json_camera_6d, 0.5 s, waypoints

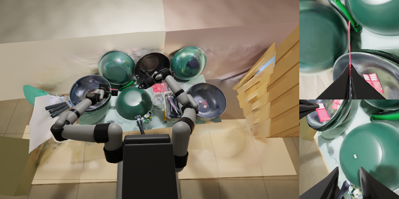R -68 -95 1260, -75 34 57, 48 -33 81, 33. L -312 -79 1275, 18 -20 96, -13 97 23, 1. Camera 1313, 1 -46 -89
{"right": {"position": [-0.068, -0.095, 1.260], "rotation": [-0.461, -0.884, -0.082, 0.480, -0.326, 0.814], "gripper": 0.033}, "left": {"position": [-0.312, -0.079, 1.275], "rotation": [0.975, 0.165, -0.148, -0.129, 0.965, 0.228], "gripper": 0.001}}

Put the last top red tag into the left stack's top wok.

{"right": {"position": [-0.067, -0.095, 1.260], "rotation": [-0.454, -0.887, -0.078, 0.491, -0.322, 0.809], "gripper": 0.032}, "left": {"position": [-0.370, -0.065, 1.284], "rotation": [0.999, -0.019, -0.028, 0.022, 0.993, 0.115], "gripper": 0.000}}
